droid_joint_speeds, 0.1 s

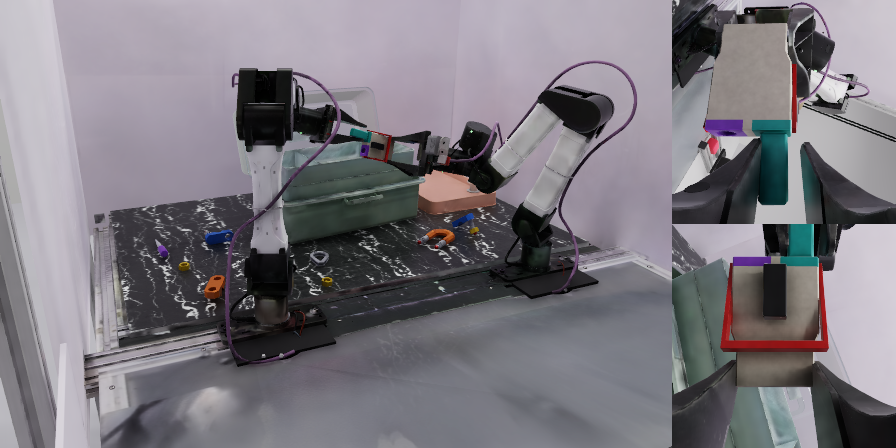R joints 28 70 14 72 -40 -61, 257 -68 244, 34 92 21, 22 -29 93, 49. L joints -23 94 82 -36 68 -57, 258 14 292, -12 -95 -29, 19 -30 93, 28. Camera -919 553 583, 86 -35 -37, -38 -93 0

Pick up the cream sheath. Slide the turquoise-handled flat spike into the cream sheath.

[0.03, -0.03, -0.02, -0.03, 0.04, -0.05, 0.94, 0.26, 0.03, 0.21, -0.71, 0.18, 0.58, 0.64]
